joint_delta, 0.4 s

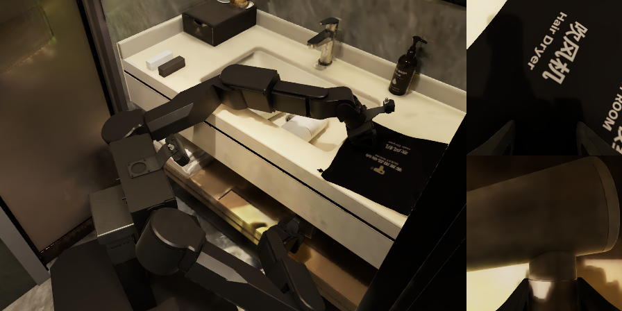R joints -59 40 99 -110 -78 -51 18, 560 -121 -394, 64 27 -71, 40 -92 1, 34. L joints 109 8 -91 47 101 27 -62, 740 -140 15, 55 -30 -78, -48 -88 0, 46. Torso joints 260. Base. Camera 62 -705 760, 28 64 -71, 92 -40 0

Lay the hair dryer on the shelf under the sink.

R499427476563491470525466 L498502497498501497494501 B500500500
